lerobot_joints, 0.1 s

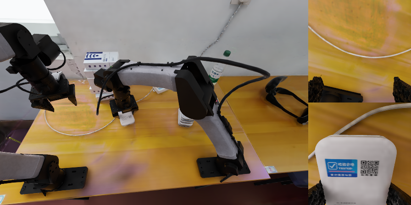R joints 58 134 115 -69 0 40, 243 80 44, 1 2 -100, 30 -95 -1, 63. L joints -6 79 70 -81 1 -24, 217 290 161, -1 -1 -100, 31 -95 1, 76. Camera -90 2 553, 62 -10 -78, -8 -99 6
{"right_j1.pos": 57.8, "right_j2.pos": 133.7, "right_j3.pos": 114.5, "right_j4.pos": -69.1, "right_j5.pos": 0.3, "right_j6.pos": 39.9, "right_grip.pos": 67, "left_j1.pos": -5.6, "left_j2.pos": 78.8, "left_j3.pos": 70.1, "left_j4.pos": -81.4, "left_j5.pos": 0.6, "left_j6.pos": -23.7, "left_grip.pos": 81}

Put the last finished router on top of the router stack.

{"right_j1.pos": 55.9, "right_j2.pos": 126.5, "right_j3.pos": 111.2, "right_j4.pos": -74.5, "right_j5.pos": 0.5, "right_j6.pos": 41.8, "right_grip.pos": 56, "left_j1.pos": -5.6, "left_j2.pos": 78.8, "left_j3.pos": 70.1, "left_j4.pos": -81.4, "left_j5.pos": 0.6, "left_j6.pos": -23.7, "left_grip.pos": 81}
